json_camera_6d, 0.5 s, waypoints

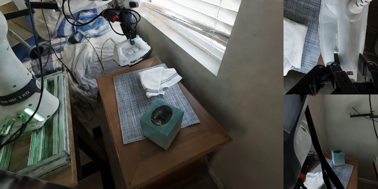R -60 -293 803, 15 69 70, -53 -55 65, 35. Camera 552, -13 -67 -73
{"arm": {"position": [-0.060, -0.293, 0.803], "rotation": [-0.837, 0.469, -0.282, -0.525, -0.546, 0.653], "gripper": 0.035}}

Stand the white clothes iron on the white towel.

{"arm": {"position": [0.040, -0.197, 0.681], "rotation": [-0.834, 0.468, -0.292, -0.533, -0.550, 0.643], "gripper": 0.000}}
